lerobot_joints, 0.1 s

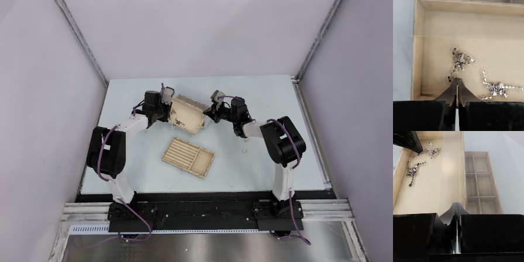R joints 23 113 58 43 -36 -9, 437 -15 121, 50 85 -17, 87 -50 3, 0. L joints -15 104 66 -5 8 8, 446 167 92, 67 -33 -67, -44 -90 0, 0. Camera -177 4 972, 51 2 -86, -1 -100 -3
{"right_j1.pos": 22.7, "right_j2.pos": 113.1, "right_j3.pos": 58.1, "right_j4.pos": 42.9, "right_j5.pos": -36.1, "right_j6.pos": -8.7, "right_grip.pos": 0, "left_j1.pos": -15.0, "left_j2.pos": 103.6, "left_j3.pos": 65.7, "left_j4.pos": -5.0, "left_j5.pos": 8.2, "left_j6.pos": 7.6, "left_grip.pos": 0}

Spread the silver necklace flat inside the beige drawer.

{"right_j1.pos": 22.6, "right_j2.pos": 113.8, "right_j3.pos": 57.9, "right_j4.pos": 42.5, "right_j5.pos": -36.7, "right_j6.pos": -8.3, "right_grip.pos": 0, "left_j1.pos": -17.5, "left_j2.pos": 103.7, "left_j3.pos": 71.3, "left_j4.pos": -11.0, "left_j5.pos": 7.2, "left_j6.pos": 7.8, "left_grip.pos": 0}
